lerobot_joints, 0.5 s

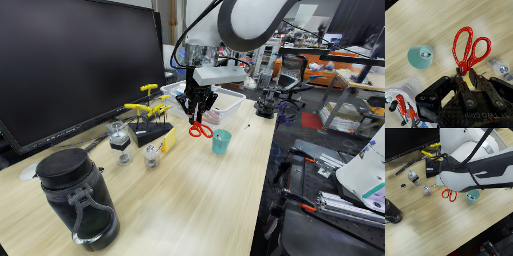R joints 10 10 11 -125 -2 136 49, 522 200 169, 0 0 -100, 48 88 0, 24. Camera 303 578 420, 43 -72 -54, -83 -55 6
{"j1.pos": 10.1, "j2.pos": 10.0, "j3.pos": 10.9, "j4.pos": -124.6, "j5.pos": -1.5, "j6.pos": 135.9, "j7.pos": 49.0, "grip.pos": 28}

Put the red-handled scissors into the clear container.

{"j1.pos": 6.3, "j2.pos": 9.4, "j3.pos": 8.4, "j4.pos": -120.9, "j5.pos": -0.7, "j6.pos": 131.4, "j7.pos": 41.8, "grip.pos": 0}
